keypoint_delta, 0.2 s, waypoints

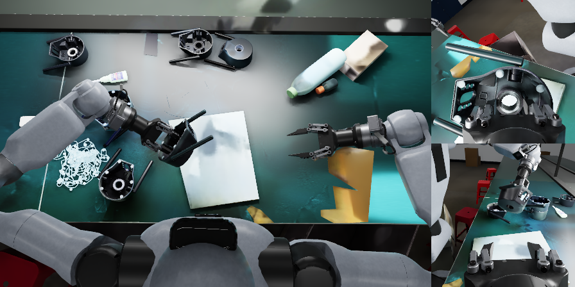R 227 884 288, -91 41 -1, -4 -7 100, 60. L -109 953 300, 76 58 -30, -60 43 -67, 45. Camera 1156, 1 95 31, 100 -1 0

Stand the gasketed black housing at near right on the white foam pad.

R509497503500502497501501506 L513499496513494530460534467
